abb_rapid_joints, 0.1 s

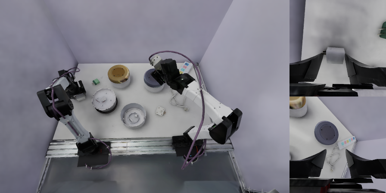R joints 32 78 75 -31 21 -24, 364 -165 274, 85 11 -51, 41 -75 52, 71. L joints 22 118 85 -37 0 0, 400 466 25, 32 12 -94, 38 -93 1, 80. Camera -135 6 857, 51 -5 -86, -8 -100 2
T_ROB_R: MoveAbsJ [32.1,77.8,75.0,-31.0,21.0,-23.6], vmax, fine, tool0;
T_ROB_R: g_MoveTo 71.2;
T_ROB_L: MoveAbsJ [22.2,118.1,84.8,-37.1,-0.1,0.0], vmax, fine, tool0;
T_ROB_L: g_MoveTo 79.8;

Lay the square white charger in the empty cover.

T_ROB_R: g_MoveTo 70.3;
T_ROB_L: MoveAbsJ [22.0,118.3,85.2,-37.7,-0.5,-0.1], vmax, fine, tool0;
T_ROB_L: g_MoveTo 39.5;
